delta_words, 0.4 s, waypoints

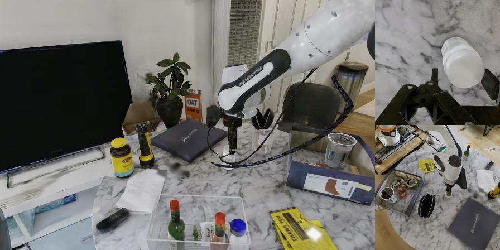R 167 510 770, 2 100 0, 11 0 99, 61. Camera 606, -1 45 89, 100 3 0

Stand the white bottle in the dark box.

R left 6 down 6 away 6 tipleft 1 close 55
